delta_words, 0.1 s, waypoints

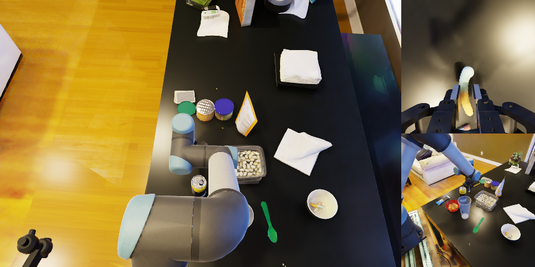R -62 1079 445, -1 100 0, -65 -1 -76, 12. Camera 1116, 0 89 46, 100 0 0

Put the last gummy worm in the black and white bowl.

R up 26 away 2 tipaway 0 close 12
